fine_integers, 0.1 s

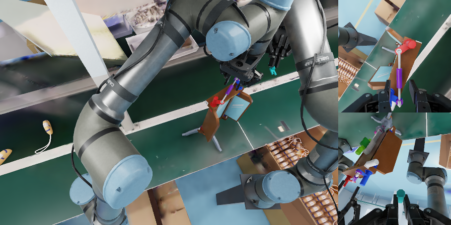R 379 -328 491, -73 19 -66, 0 -96 -28, 13. L 305 -174 476, 0 2 -100, 57 82 1, 38. Camera -80 39 1008, 46 1 -89, -1 -100 -2
37863,-32756,49131,-26447,-1604,11425,1322,30547,-17356,47555,-9435,-29912,-256,3811

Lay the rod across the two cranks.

37882,-32758,49129,-26449,-1626,11415,27,30547,-17356,47759,-9431,-29911,-258,7880
